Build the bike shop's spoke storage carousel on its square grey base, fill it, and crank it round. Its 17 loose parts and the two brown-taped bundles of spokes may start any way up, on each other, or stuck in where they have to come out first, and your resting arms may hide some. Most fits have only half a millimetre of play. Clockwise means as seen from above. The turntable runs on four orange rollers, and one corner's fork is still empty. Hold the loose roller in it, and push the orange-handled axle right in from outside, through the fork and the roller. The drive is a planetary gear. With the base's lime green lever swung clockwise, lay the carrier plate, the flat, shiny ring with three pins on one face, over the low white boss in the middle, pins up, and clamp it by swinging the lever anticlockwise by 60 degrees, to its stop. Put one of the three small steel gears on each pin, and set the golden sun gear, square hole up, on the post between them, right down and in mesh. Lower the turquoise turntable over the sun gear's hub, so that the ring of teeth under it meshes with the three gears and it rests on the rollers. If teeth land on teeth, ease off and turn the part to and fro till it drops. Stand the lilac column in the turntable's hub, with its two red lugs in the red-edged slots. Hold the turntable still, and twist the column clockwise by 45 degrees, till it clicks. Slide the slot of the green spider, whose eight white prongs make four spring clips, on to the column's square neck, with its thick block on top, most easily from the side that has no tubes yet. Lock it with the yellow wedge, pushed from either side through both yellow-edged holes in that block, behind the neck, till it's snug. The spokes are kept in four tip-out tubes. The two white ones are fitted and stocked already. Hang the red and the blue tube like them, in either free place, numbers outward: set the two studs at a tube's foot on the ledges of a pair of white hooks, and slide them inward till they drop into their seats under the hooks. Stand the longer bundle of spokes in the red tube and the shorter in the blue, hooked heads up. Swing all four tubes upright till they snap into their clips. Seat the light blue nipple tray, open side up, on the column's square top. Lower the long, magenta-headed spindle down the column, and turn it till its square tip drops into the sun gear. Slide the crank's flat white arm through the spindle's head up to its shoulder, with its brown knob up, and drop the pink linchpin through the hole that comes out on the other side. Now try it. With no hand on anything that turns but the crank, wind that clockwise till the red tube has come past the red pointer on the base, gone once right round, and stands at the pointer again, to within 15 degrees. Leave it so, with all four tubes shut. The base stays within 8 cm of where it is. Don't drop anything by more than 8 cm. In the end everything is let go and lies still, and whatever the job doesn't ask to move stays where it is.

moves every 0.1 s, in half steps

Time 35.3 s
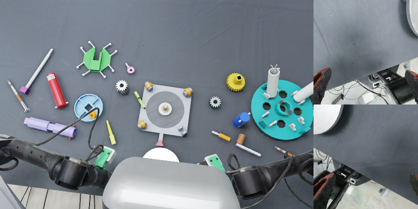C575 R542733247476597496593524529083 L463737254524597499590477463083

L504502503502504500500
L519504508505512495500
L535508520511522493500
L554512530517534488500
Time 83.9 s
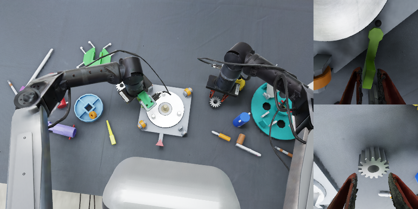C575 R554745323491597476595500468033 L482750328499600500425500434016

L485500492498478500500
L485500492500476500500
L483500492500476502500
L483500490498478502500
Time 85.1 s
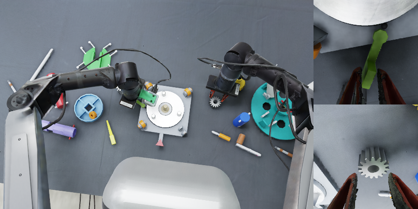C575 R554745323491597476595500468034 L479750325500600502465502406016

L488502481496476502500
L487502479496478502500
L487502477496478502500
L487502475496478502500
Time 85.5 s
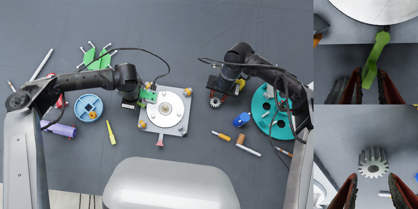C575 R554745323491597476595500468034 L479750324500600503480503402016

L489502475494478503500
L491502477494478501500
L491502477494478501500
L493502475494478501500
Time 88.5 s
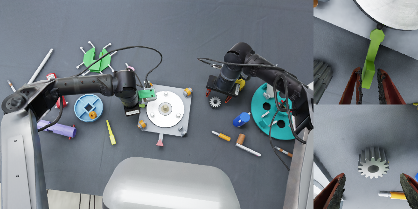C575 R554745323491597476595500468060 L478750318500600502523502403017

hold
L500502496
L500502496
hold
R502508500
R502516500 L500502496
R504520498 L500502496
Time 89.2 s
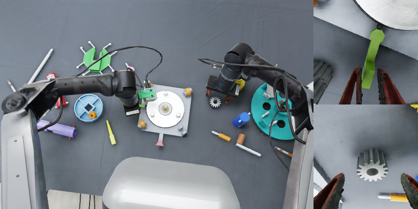C575 R555747323491597476595500468062 L478750318500600502523502403017

R502520496500498502500
R500516496 L500502496
R502510500 L500502496
R502510500
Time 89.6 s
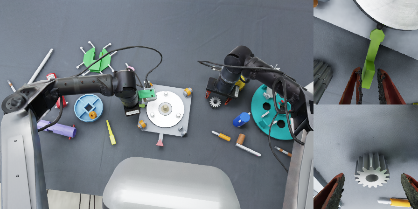C575 R555749323491597476595501469062 L478750318500600502523502403017

R500512498 L500502496
R500512496 L500502496
R500512496
R500510498
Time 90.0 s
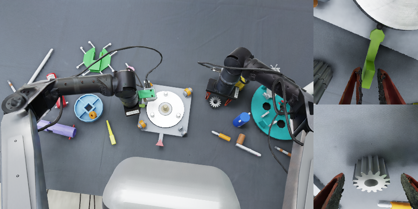C575 R555751322491597476595501469062 L478750318500600502523502403017

R498510498 L500502496
R498510498 L500502496
R496510498
R496510497 L500502496
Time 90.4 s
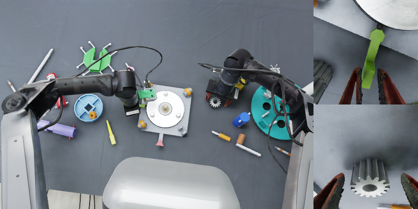C575 R555753322491597476595501468062 L478750318500600502523502403017

R496510497
R496508497 L500502496
R496508498 L500502496
R496508498
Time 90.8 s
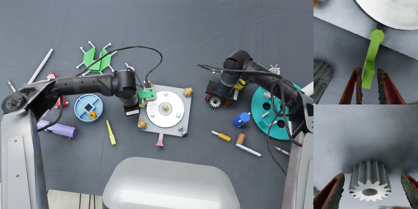C575 R555754321491597476595501468062 L478750318500600502523502403017

R496510498 L500502496
R494508499 L500502496
R496504498 L500502496
R496500498
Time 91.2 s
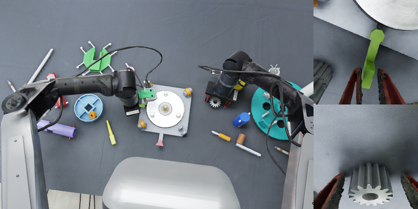C575 R555755321491597476595501468062 L478750318500600502523502403017

R496500500 L500502496
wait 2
L500502496
L500502496
L500502496
L500502496
L500502496
R500500500500500500465
R500500500500500500465 L500502496
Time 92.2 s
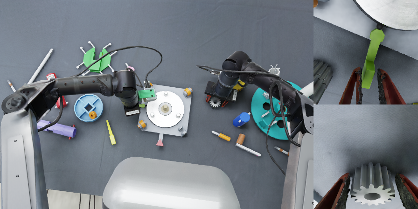C575 R554755321491597476595501469046 L478750318500600502523502403017

R500500500500500500478 L500502496
R500500500500500500486 L500502496
R500500500500500500486 L500502496
R500500500500500500486 L500502496
hold
L500502496
L500502496
L500502496
L500502496
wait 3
R500488500 L498500498498508500540
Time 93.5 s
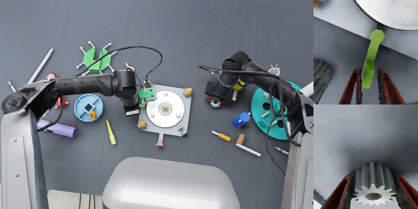C575 R554755321491597476595501469042 L478750317500600501522501402023

R500476500 L498498498498516500540
R502468500 L495496511502518502533
R504462502 L493490527508516501514
R490446499500510500490 L494442533512512497505
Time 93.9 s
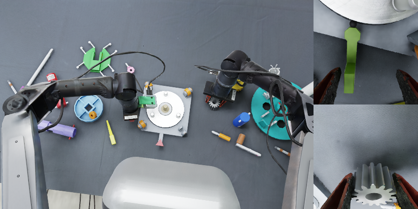C575 R552751320490597476595501469042 L478751313500600495510495401062

R471434489500516498490 L494396537513508492500
R456438485502514500490 L490398550515500490500
R454446485502514500490 L487428556517490490500
R464468488500512500490 L485464546513488492500
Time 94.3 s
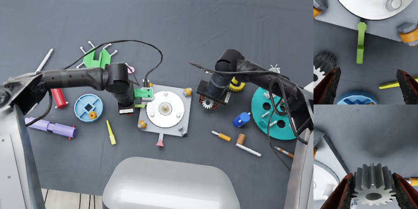C575 R545743317489597477591500459042 L477737316505600497509497400063

R471480491500508500490 L487478542511490495500
R473488491502506500490 L489482544511492495500
R469488490502506500490 L489480546511492495500
R467488490502506502490 L485480546512492497500
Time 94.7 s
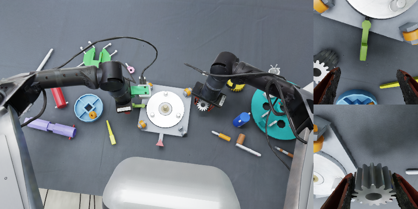C575 R540741314488597477588500453042 L475736317509600498513497401063

R467490492500506502490 L486480548512492497500
R473492493500504500490 L487482546512492497500
R473492493500504500490 L486484548512492497500
R469494490500506500490 L484486550512490497500
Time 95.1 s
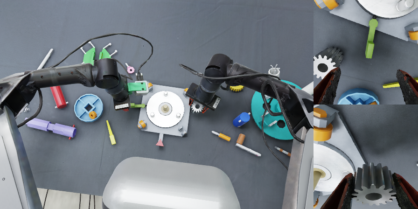C575 R535741313487597478586500449042 L474736320512599499517497401063

R466494488500506500490 L480486555511490495500
R466496488500506502490 L480486555511490495500
R469496490500506502490 L480486553512490497500
R472496489500506500490 L482486551512492497500
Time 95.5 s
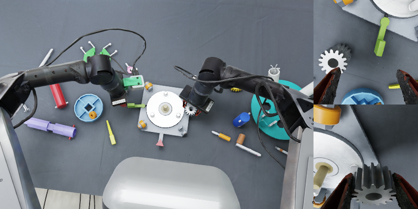C575 R530741311486597478584500445042 L472736323515599500521497402063

R475496491 L484486548510492497500
R475496491500504500490 L482486549510492499500
R477496493 L484484548512494499500
R479496492500502502490 L487484544512494499500
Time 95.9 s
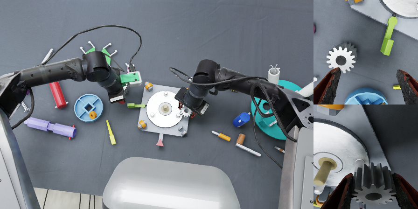C575 R525741309486597479582499442042 L470736326517598501524497403063

R481496494500504502490 L485488544512492497500
R483498494 L485492544512492497500
R485498496 L485494542510492499500
R487498495 L485494540510494499500
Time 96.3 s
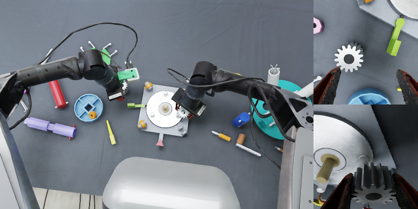C575 R523741308485597479581500441042 L469736328520598503527497404063

R487498495500502500490 L488494538510494499500
R488498497 L486494536510494499500
R492496499 L488492536510494499500
R494496499 L490492533510494499500
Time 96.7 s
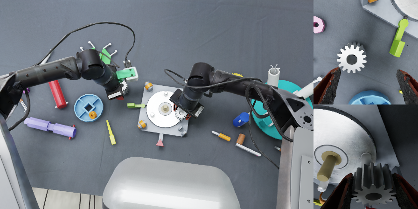C575 R521741308485597479580500441042 L469737329522598503529497404063

R496498500 L490494531510496501500
L490496531510496501500
R496498500 L490496531510494499500
R496498500 L490496533512494499500
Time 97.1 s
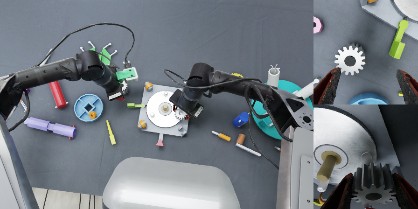C575 R521742307485597479580500441042 L469739329523597503531496405063

L488498536512494501500
R498500500 L490498533510496501500
R498500502 L490496531510496501500
R498502502 L490496533510496501500
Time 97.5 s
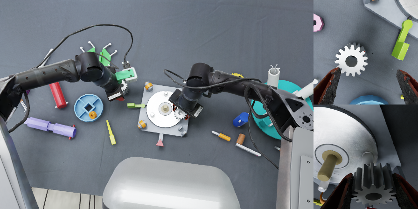C575 R521742308485597479580500440042 L468740329524597504532496405063

L492494533512496501500
L490492533512496501500
L490490531510498501500
L490488531510498501500
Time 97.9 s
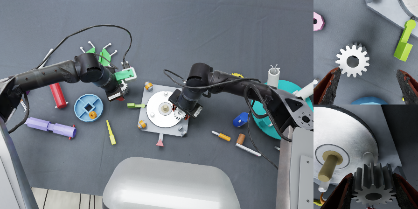C575 R521742308485597479580500440042 L468741330524597505533496406063

L494486531510498501500
L492488531510498501500
L493490523506498501500
L496492517
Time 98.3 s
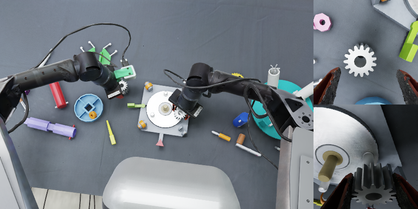C575 R521742308485597479580500440042 L467741332524597507534498406063

L497494510
L500498504
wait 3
R498502500
R496504502
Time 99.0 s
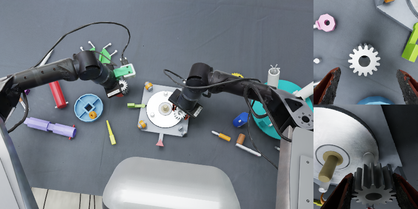C575 R521742308485597479580500440042 L467740333524597508535499406063

R494506503
R494506503
R496506502500498500490
R498504500
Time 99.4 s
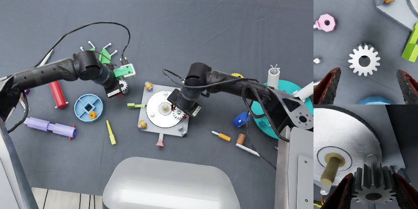C575 R520743308485597479580500440042 L467740333524597508535499406063

R500504500
hold
R500504500
R500506500
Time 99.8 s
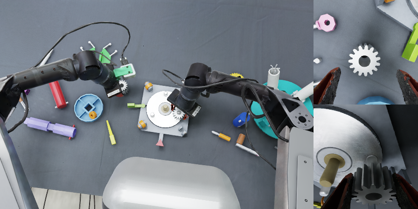C575 R520744308485597479580500440042 L467740333524597508535499406063

R500508500
R502508498
R502508498
R504506500
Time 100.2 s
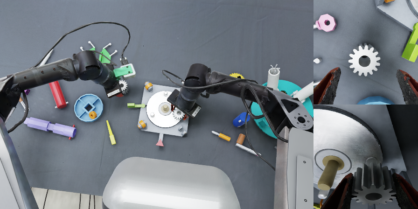C575 R520745308485597479580500441042 L467740333524597508535499406063

R504506498
R502506496
R502508496498500500490
R504510498
R506510497
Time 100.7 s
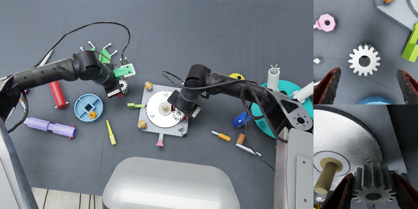C575 R520746308485596479581500441042 L467740333524597508535499406063

R504508498
R504508498
R502510498
R502508498
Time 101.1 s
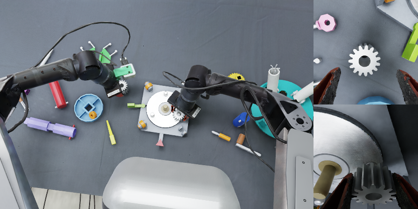C575 R520747308484596478580500441042 L467740333524597508535499406063

R500508500
R500508500
R500510500502500498490
R500508500
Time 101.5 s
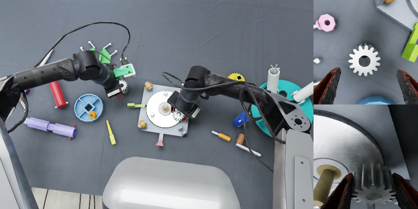C575 R520749308485597479580500441042 L467740333524597508535499406063

R500506500
R500506500
R500508500
R498508502
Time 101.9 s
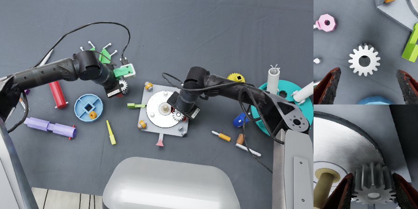C575 R520750308485597479580499440042 L467740333524597508535499406063

R500506500
R500506498
R502508498
R504510498
R504512498
R506512497500500500490
R506512497
R503512496
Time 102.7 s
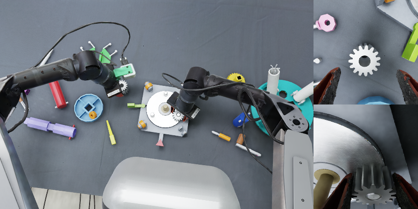C575 R520750308485597479581499441042 L467740333524597508535499406063

R504510498
R502506500
R500504500
R500502502
R500500502
R498498504502500500490
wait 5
R500498502500500500520
R500498502500500502520
R500498500500500500515
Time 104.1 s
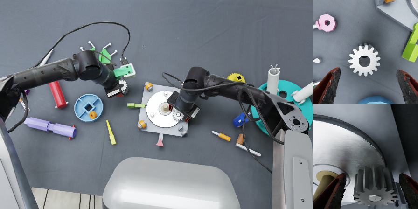C575 R520751309485597480581500441059 L467740333524597508535499406063

hold
R498498496
R498498496
hold
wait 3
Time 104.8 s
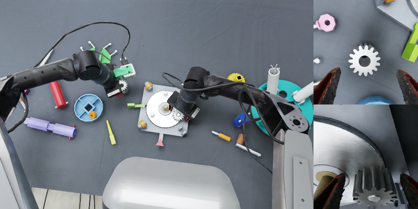C575 R520751309485597480581500441060 L467740333524597508535499406063

hold
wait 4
L502506504
L503510508
L507512509502500498500
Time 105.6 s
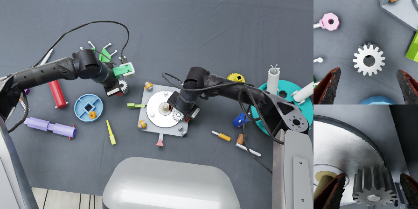C575 R520751309486597480581500441060 L466740334523597509535500406063

L511512507
L508514503
L508514501
L510512499
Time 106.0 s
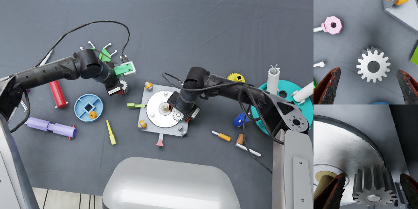C575 R520751309486597480581500441060 L467742336524597510536501407063

L510514497
L508514497
L508514497
L508512497
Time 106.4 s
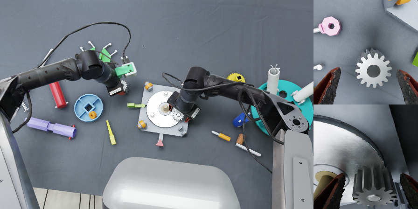C575 R520751309486597480581500441060 L468744336524597510536500407063

L508512497
L508514497
L508514499
L508514497
